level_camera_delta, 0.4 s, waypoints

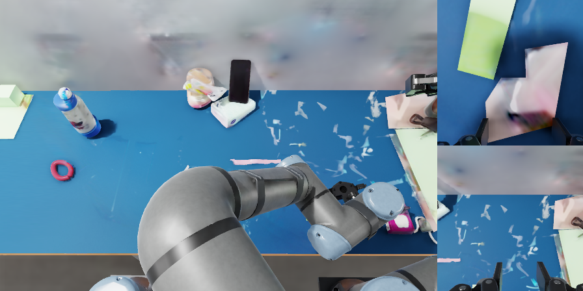R 400 492 398, 1 88 48, 100 -1 -1, 40. L 326 907 208, 1 100 0, 97 -1 23, 69. Camera 913, -1 87 49, 100 1 0

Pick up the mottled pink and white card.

R500500500500500500499 L500482500500500500459
